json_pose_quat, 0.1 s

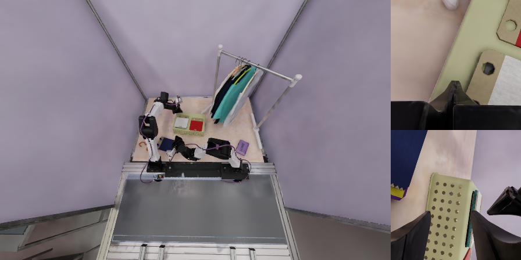R 221 170 78, 66 70 -29, 30 11 95, 50. L 478 141 130, 20 -83 -52, -97 -25 2, 0. Camera -164 -15 962, 47 3 -88, 1 -100 -3
{"right": {"position": [0.221, 0.170, 0.078], "rotation": [0.181, 0.347, 0.723, 0.570], "gripper": 0.050}, "left": {"position": [0.478, 0.141, 0.130], "rotation": [0.305, 0.692, -0.532, 0.381], "gripper": 0.000}}

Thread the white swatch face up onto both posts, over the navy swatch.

{"right": {"position": [0.249, 0.161, 0.110], "rotation": [0.255, 0.486, 0.554, 0.626]}, "left": {"position": [0.479, 0.135, 0.132], "rotation": [0.315, 0.680, -0.535, 0.389]}}
